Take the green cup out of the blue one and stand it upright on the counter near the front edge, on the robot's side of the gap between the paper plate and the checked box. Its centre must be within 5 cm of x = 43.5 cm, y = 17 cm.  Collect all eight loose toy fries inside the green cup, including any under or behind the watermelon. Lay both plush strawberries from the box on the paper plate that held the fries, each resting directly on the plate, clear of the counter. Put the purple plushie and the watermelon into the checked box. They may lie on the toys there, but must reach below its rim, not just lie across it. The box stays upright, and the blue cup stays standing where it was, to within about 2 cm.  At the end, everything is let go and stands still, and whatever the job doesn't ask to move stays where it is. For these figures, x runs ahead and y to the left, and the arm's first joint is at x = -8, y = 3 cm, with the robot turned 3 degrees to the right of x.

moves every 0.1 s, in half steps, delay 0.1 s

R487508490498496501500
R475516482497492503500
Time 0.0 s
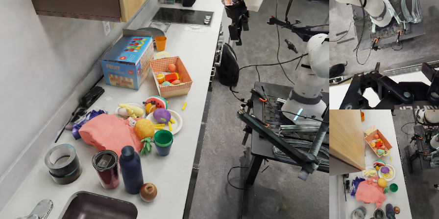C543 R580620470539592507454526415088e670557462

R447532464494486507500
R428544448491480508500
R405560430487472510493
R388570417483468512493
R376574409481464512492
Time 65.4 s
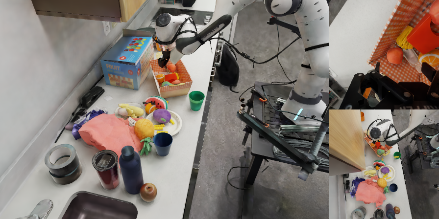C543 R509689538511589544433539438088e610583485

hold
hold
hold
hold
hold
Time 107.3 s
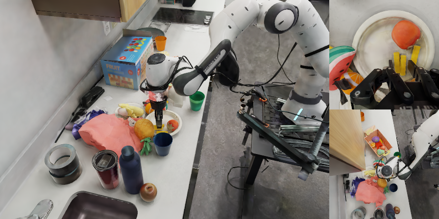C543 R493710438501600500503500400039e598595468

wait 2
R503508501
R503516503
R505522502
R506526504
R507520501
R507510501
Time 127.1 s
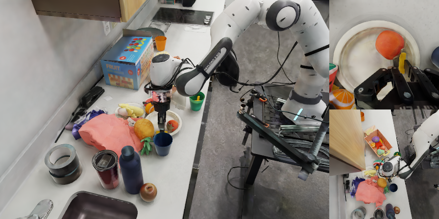C543 R497712431500599485494485401022e600593469

R501494497
R502496499
R503496501
R503496503
R503496503
R503496503
R503496503
R503496503
R502496504
R502496504
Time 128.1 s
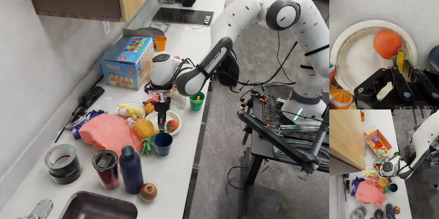C543 R497711430500599484494484401022e600593470

hold
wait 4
R498504501
R498508501
R500512500
R499514498
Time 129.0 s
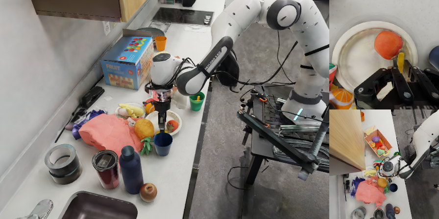C543 R497711430500599484494484401022e600592470

R497516497
R495518498
R494516496
R492514497
R492514497
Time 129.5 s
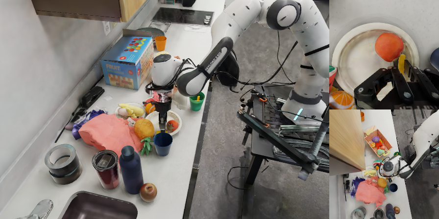C543 R498712430500599484494484401022e600592470

R492514497
R492512497
R492514497
R492512497
R492512497
R492512497
R494512496
R491506495
R491500495
R489494494
R488490492
R489490494
R489492496
R490492498
R490492498
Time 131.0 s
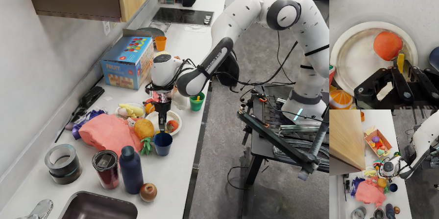C543 R497712430499599484494484401022e600592469

R490492498
R492494497
R497496499
hold
hold
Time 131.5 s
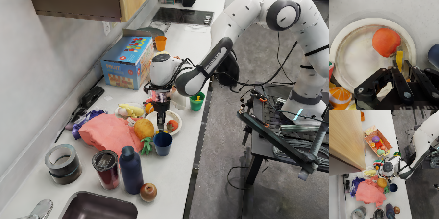C543 R496711429499599484495484401022e600593469

hold
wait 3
R502504499
R502508499
R502510499
R500512500
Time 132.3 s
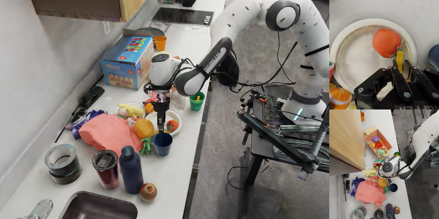C543 R496711429500599484494484401022e599593469

R498514501
R498514501
R496510500
R496506500
R493502499
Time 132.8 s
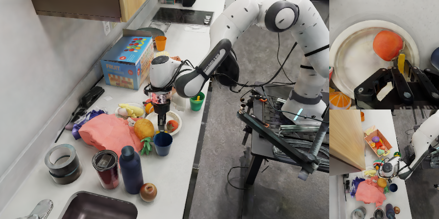C543 R497713430501599484494484401022e599594469

R493502499
R493502499
R494502501
R496502500
R496502500
R496502500
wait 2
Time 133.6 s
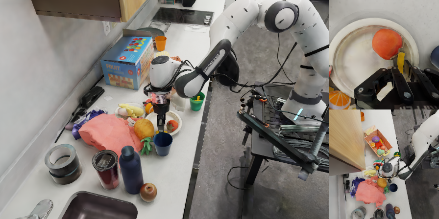C543 R496713429500599484494484401021e599594469

hold
hold
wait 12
R503502501500500500479
R503502501500500500479
R502502499499500498482
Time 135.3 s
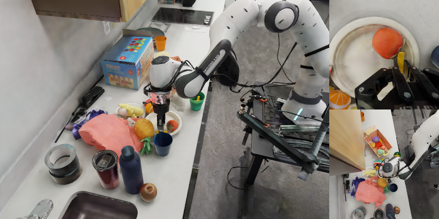C543 R496713430499599485494485401016e599594469

R505500496497500499488
R505500496497500499488
R505500496497500499488
R505500496
R505500496
R505500496
R503500497
R504494498
R504488498
R504488498
R504490498
R504490498
R504490498
R504490498
R504490498
R504490498
R504490498
R504490498
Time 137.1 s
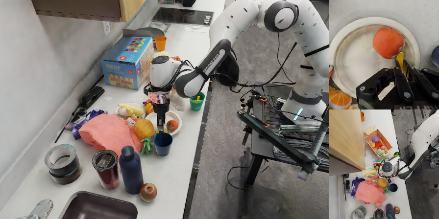C543 R496713430499599484494484402013e599594469

R503490501
R503490501
R502492504
R503492503
R503496503
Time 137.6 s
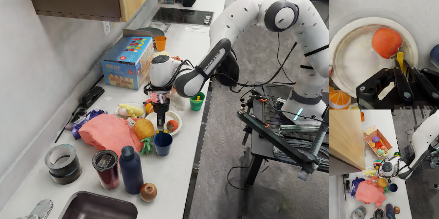C543 R495712429499599483494483402013e599594470

R505498502
hold
hold
hold
hold
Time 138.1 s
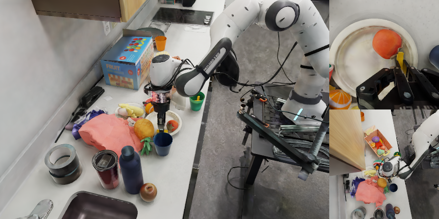C543 R496712430500599484494484402013e600593470

hold
R497482503
R497466503
R495436504
R493414505
R507414517502504499490
R520424526503508501490
R551440552503512501490
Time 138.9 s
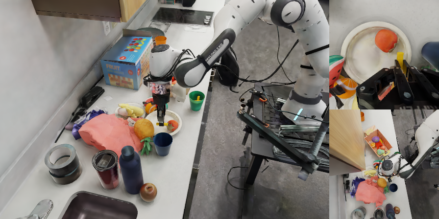C543 R496700432500599484494484401013e604587470

R579454573504514498490
R606460596504514498490
R622462607504512500490
R630464612504510505490
R633464613504510505490
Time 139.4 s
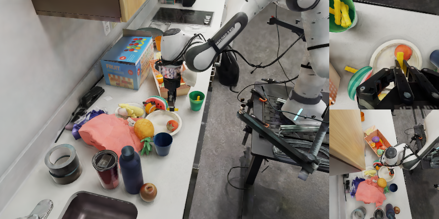C543 R511692447502599486486486402013e616575473

R630470605505510507490
R621476600505510507490
R598490582506512508490
R575500568506512508490
R538512543506510508490
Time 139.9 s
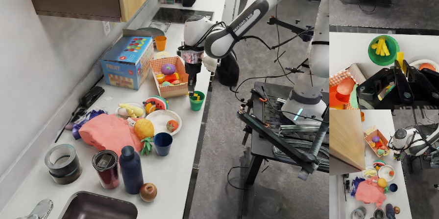C543 R534688467502599487479488403013e635563474

R509522522505506507490
R494520507503504507490
R490518502503502507490
R486510502503502507490
R483504501501502506490
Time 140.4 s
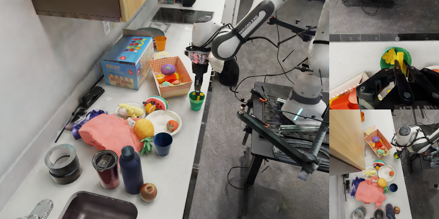C543 R540691471501599489476489404013e640561473

R478500501501502506490
R477498501501502506490
R477498501501502506490
R477498501501502506490
R480510500
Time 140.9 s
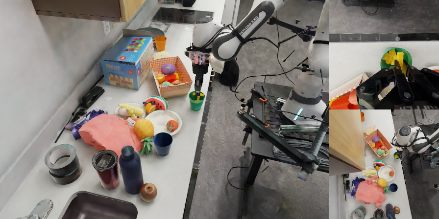C543 R540692471500599489476489404013e639562473

R485522500
R490536498
R493546499
R495550498
R495548498
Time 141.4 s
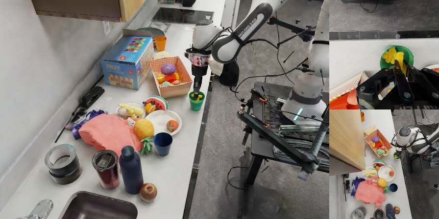C543 R539695471498599489476488404013e638562474

R494536501
R494522501
R494512501504498500514
R494508501504498500507
R494506501504498500507
